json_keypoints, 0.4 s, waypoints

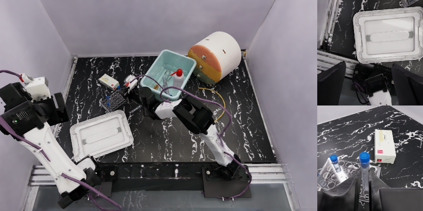R 401 205 115, 56 83 0, 83 -56 3, 11. L 140 378 327, 61 18 -77, 28 -96 0, 67. Camera -179 -1 949, 50 1 -86, 0 -100 -1
{"right": {"points": [333.2, 105.6, 114.9, 388.2, 213.4, 114.3, 413.7, 195.9, 115.2]}, "left": {"points": [66.6, 356.8, 419.7, 151.7, 336.0, 326.9, 127.3, 419.7, 326.7]}}

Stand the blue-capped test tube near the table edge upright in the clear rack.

{"right": {"points": [332.4, 106.3, 105.6, 392.8, 210.3, 112.5, 409.2, 198.8, 112.6]}, "left": {"points": [66.5, 356.9, 419.7, 151.7, 336.0, 326.9, 127.1, 420.2, 326.8]}}
